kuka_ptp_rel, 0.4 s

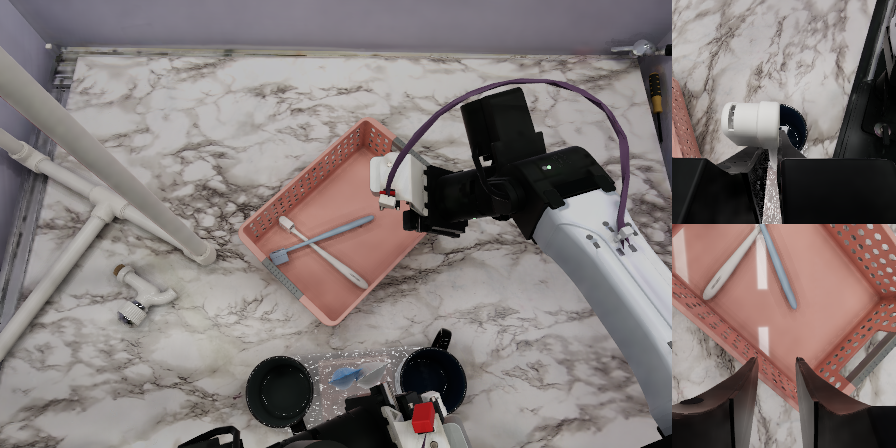R joints 18 107 92 -51 -36 -69, 387 -99 147, 12 66 -74, 98 2 18, 30. L joints -74 77 56 1 -6 1, 140 -96 228, 36 -87 -34, -93 -36 -7, 7. Camera 148 0 756, 34 1 -94, 2 -100 0

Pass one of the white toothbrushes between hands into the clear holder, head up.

R: PTP_REL {A1 4.12, A2 11.51, A3 12.96, A4 -7.29, A5 3.65, A6 -4.46}
R: GRIP(29.9)
L: PTP_REL {A1 -5.09, A2 -1.12, A3 -1.83, A4 -1.64, A5 -2.49, A6 5.87}
L: GRIP(0.3)
